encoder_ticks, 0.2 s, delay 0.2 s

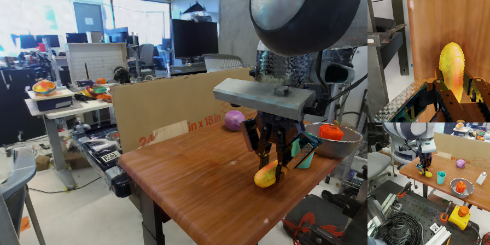R joints 60 24 -42 -141 36 154 76, 456 100 26, 0 -2 -100, 100 3 -1, 29. Camera 275 431 253, 76 -55 -35, -59 -81 -1
2734,2325,1570,445,2457,3803,2908,29

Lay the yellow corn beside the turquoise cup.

2717,2327,1586,446,2479,3807,2906,0
